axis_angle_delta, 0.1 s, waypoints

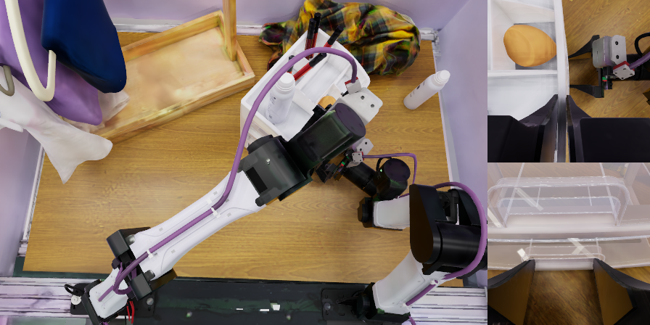R 384 -205 25, 64 75 -13, 76 -65 0, 65. L 353 -166 225, 58 -52 -63, -67 -74 -1, 9. Camera 146 -4 826, 24 0 -97, 2 -100 1

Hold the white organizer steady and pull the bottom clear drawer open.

right position: -5.4 -4.5 -0.3; rotation: -0.11 0.70 -0.71 1.0; gripper: 7.8
left position: -0.2 -0.2 0.0; rotation: -0.19 0.31 -0.93 0.9; gripper: 0.0
